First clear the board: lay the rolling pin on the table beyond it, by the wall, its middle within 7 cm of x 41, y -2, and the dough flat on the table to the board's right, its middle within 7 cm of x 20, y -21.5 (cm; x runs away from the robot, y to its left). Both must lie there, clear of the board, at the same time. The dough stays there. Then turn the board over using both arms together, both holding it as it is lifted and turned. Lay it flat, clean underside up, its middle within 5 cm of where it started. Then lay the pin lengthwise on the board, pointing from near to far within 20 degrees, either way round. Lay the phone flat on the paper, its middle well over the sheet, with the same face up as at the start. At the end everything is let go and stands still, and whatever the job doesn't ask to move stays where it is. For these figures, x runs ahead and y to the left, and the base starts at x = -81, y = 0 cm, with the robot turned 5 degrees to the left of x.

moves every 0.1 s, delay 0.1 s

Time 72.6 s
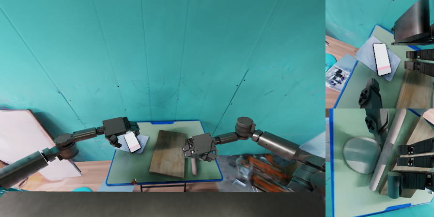C541 R550661334501600506594501465038e636601290 L445642350497600495560506580090e353599272 E500541

hold
hold
R498501488
R495502476499498500500
R494502472
R494502473500498500500
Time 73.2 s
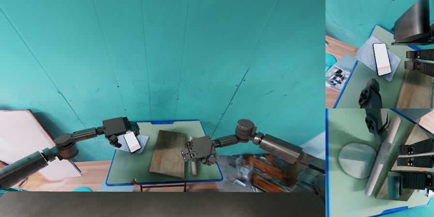C541 R547661328500600505594502467038e638602288 L445642350497600495560506580090e353599272 E500541

R497508480500499500496
R499513487
R500513494
R501513498
R502512499
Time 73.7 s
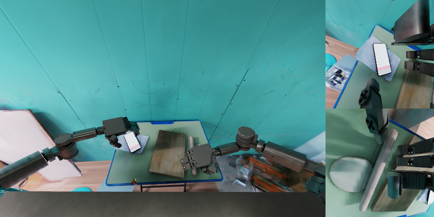C541 R546666320500600505595501468036e640604283 L445642350497600495560506580090e353599272 E500541

R500509499
R501507500500499500494
R502506500500499500494
R503505500
R506508500
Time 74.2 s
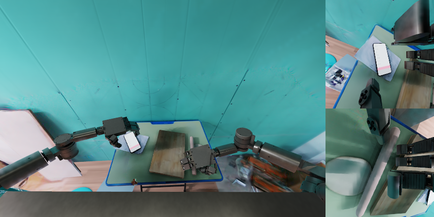C541 R545668320498600505595504469029e638606283 L445642350497600495560506580090e353599272 E500541

R503505500500500500489
R503504500500501499489
R503504500
R507509500501500497505
hold
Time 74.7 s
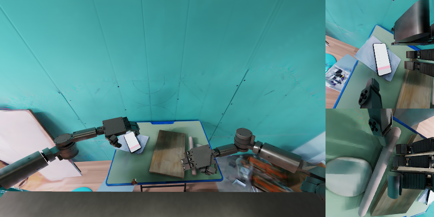C541 R546668320497600504595504468018e638606283 L445642350497600495559506580090e353599272 E500541

R502502500
R502502500
R502502501
R502502501
R501503500
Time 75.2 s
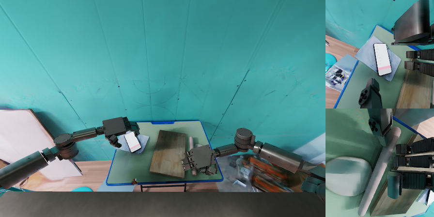C541 R546668320498600504595504469019e638606283 L445642350497600495559506580090e353599272 E500541

R501503500
R502502501
R502502501
R501502501
R501502501
R502502500
R502502500
R500499501
R498496500
R499488500500500500507
R500481500500500500507
R507482515499506499517
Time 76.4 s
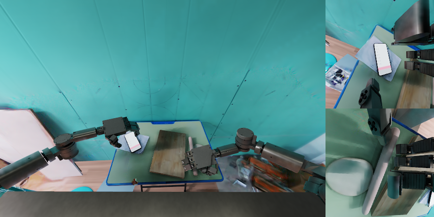C541 R547667319500600504595502468023e640604283 L445642350497600495560506580090e353599272 E500541

R514482532498512498515
R520488544497516497523
R523493552497518497518
R524494555496519497524
R524494554496520497518
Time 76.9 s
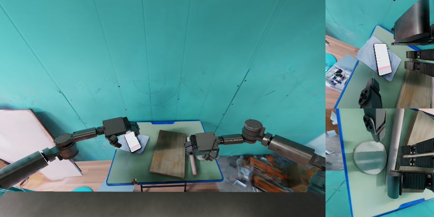C541 R554660336504600499586496449053e643599285 L445642350497600495560506580090e353599272 E500541

R525494554497520497523
R524494553497519497518
R520494546497516498518
R516495538497514498513
R508498520499507499506
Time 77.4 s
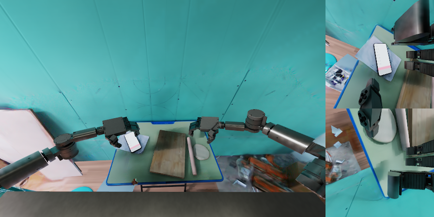C541 R568657367507599488559487420093e641593292 L445642350497600495560506580090e353599272 E500541

R502499505e497504499
hold
hold
hold
hold
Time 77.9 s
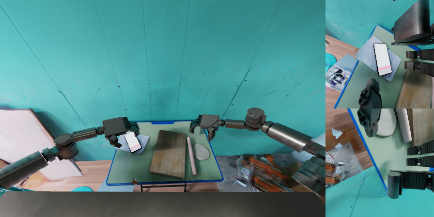C541 R570657370508599488556485418096e641592293 L445642350497600495560506580090e353599272 E500541

R494502496500509497500
R488505493501517495500
R483506492503524493500
R481507489503529491500
R487514485498527492500e487514503
R490521482495524493500
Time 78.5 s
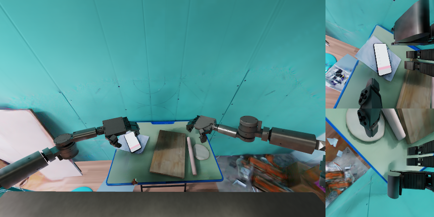C541 R563658369512599492529489405097e645585294 L445642350497600495560506580090e353599272 E500541

R491517484496511499500
R496510489
R498504487
R498501484e503516485
R498500480e504518481
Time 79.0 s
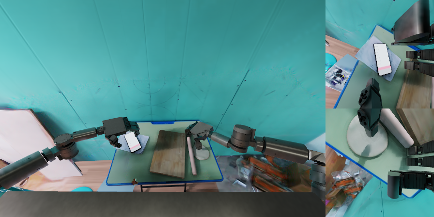C541 R559664361514598485508483402097e641595292 L445642350497600495560506580090e353599272 E500541

R497501476
R498501477
R499501478
R499500478
R499500477e502517478
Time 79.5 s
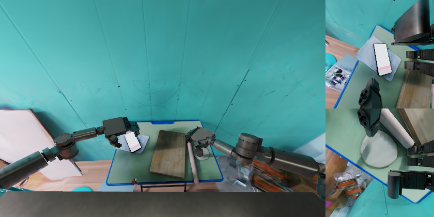C541 R558664348514598484508483402097e644602283 L445642350497600495560506580090e353599272 E500541

R498498482e500516479
R498498485
R498486493
R498475497
R498480483498487502500
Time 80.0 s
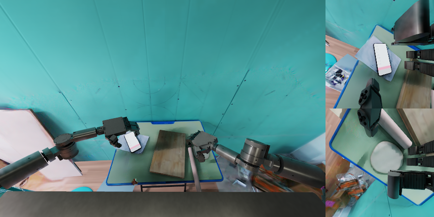C541 R557660340515598484508483402098e646604277 L445642350497600495560506580090e353599272 E500541

R499489467496475504500
R502495462495472505500e533447508
R502498460495471506500
R501498465498476508500
R502498484499489503500 L501499499
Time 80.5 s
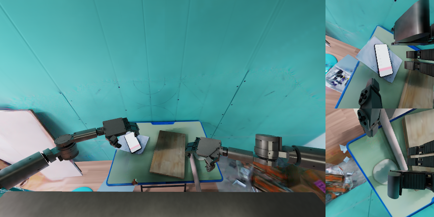C542 R557662313511598485551481416098e658590271 L446650343496600495560506580090e354604266 E500541

R500499498498496498500e492485500 L500501500e514488492
R499498490497489499500e489479501 L499502500e519484490
R499497489497490499500e491481500 Le516486492
R499497497497495497500e492488502 L501502499e512491494
R499499500497497496500e492491502 L500506500e512495494
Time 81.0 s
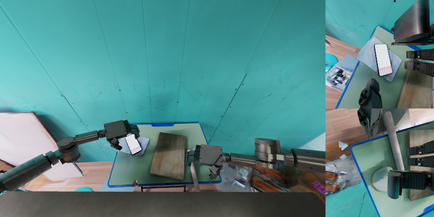C542 R554668308510598484563481424098e656590271 L442654342496600495560506580091e353607263 E500541

R500498504502497496500e495494501 L500505499e509497495
R500497503 L500505499
L500507500
L499508500
L500505500
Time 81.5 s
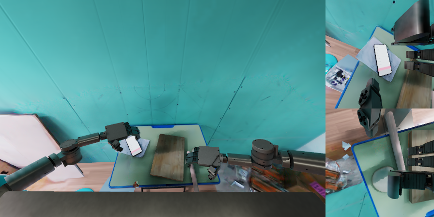C541 R556671316514598484564479426098e655592278 L443657350496600495560506580091e356608270 E500541

L500503500
hold
hold
hold
hold
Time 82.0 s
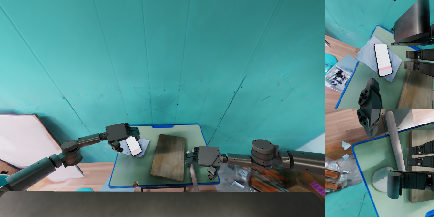C541 R556671316514598484564479426098e655592278 L443658350496600495560506580091e356609269 E500541

R498502490500499500500
R496505480
R495510476500498500500
R496514476500498499500
R498515486
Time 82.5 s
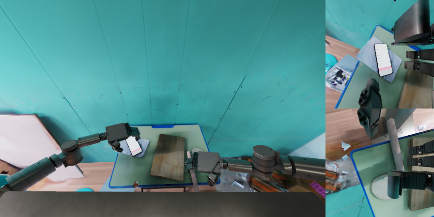C541 R554674308514598485565479427098e655595275 L443658350496600495560506580091e357609269 E500541

R499517496
R504511499
R510505499
R513502501500494500500
R515500504501489499500
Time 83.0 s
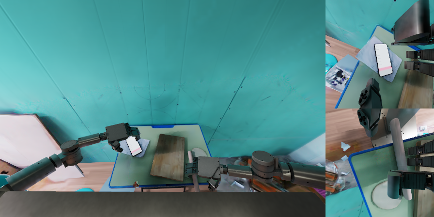C541 R555679305514598484567479429098e655599270 L443658350496600495560506580091e357609269 E500541

R515499505502488499500
R515498507502487499500e499502499
R515499507502486498500e497505498
R516500508503486498500
R515499506502487499500
